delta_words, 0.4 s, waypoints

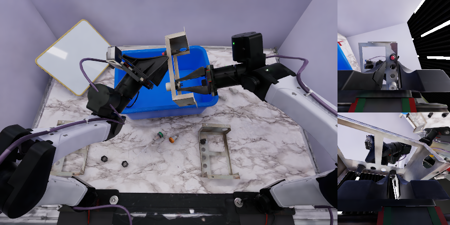R 40 402 296, -96 26 -4, 18 57 -80, 20. L -12 384 361, 62 -42 66, -24 -90 -35, 37. Camera 715, 1 89 47, 100 -1 0

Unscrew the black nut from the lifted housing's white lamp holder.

R left 1 up 5 tipaway 15 ccw 4 tipleft 2 close 20 L right 1 up 1 tipaway 0 close 37
